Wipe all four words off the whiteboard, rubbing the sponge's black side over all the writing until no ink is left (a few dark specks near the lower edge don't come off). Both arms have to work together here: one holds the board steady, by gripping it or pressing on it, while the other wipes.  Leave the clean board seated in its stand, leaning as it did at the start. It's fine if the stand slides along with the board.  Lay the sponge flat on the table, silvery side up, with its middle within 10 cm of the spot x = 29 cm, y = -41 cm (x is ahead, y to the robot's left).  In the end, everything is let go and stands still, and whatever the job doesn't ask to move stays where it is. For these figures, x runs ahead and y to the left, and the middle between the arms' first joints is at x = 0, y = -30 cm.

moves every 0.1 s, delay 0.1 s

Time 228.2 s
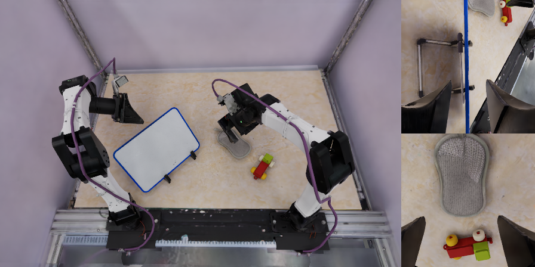C560 R528709372474592530576501565088 L435683374585548521550435443043

hold
hold
hold
hold
hold
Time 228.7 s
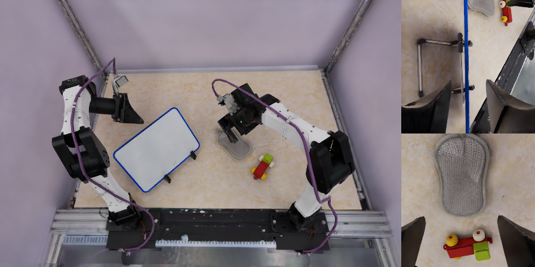C560 R528709372474592530576501565088 L435683374585548521550435443043

done
